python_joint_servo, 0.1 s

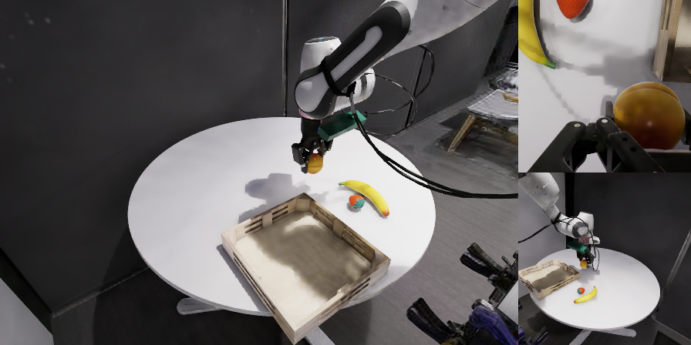R joints 7 45 -6 -92 4 138 0, 694 15 127, 1 -2 -100, 1 100 -2, 54. Camera 205 537 602, 68 -46 -57, -59 -81 -4
arm.servo_j([0.118, 0.791, -0.105, -1.613, 0.078, 2.409, 0.009])
arm.gripper.move(0.054)

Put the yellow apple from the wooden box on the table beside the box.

arm.servo_j([0.058, 0.908, -0.079, -1.471, 0.094, 2.382, -0.064])
arm.gripper.move(0.014)
